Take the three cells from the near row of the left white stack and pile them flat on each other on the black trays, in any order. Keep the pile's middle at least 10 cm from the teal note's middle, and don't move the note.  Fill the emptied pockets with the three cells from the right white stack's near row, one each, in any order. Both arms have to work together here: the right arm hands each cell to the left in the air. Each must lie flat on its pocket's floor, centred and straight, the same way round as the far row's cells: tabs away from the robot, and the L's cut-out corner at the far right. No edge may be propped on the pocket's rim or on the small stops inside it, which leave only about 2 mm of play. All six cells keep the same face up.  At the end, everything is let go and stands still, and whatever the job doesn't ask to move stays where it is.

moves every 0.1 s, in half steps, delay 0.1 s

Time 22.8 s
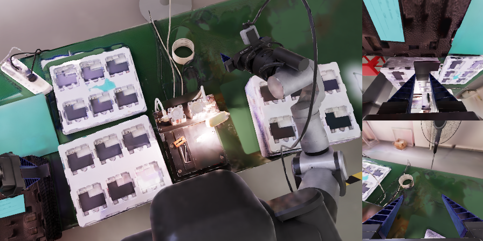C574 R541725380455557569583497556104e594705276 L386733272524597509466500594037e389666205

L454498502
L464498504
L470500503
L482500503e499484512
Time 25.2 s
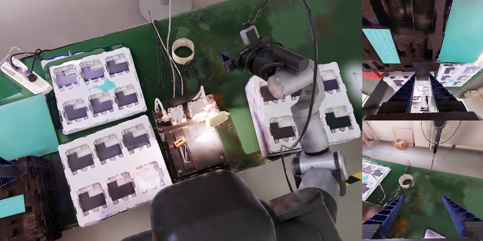C574 R541725380455557569583497556104e594705276 L370734273525597508470500595038e389663216

L492534498500502502490
L496526500
L498520500
L498512498498500500514
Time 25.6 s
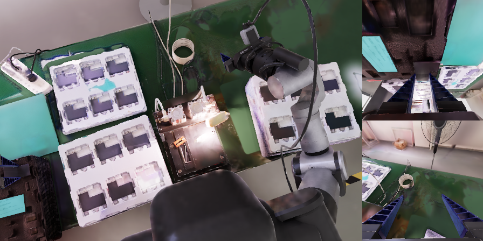C574 R541725380455557569583497556104e594705276 L369741273525597508472499596038e390666218

L498504498498500500507
hold
hold
hold
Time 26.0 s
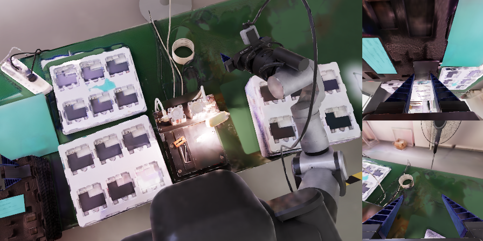C574 R541725380455557569583497556104e594705276 L369741273525597507472500596045e390667219

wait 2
L502486498
L504468498
L532470497
L560484491
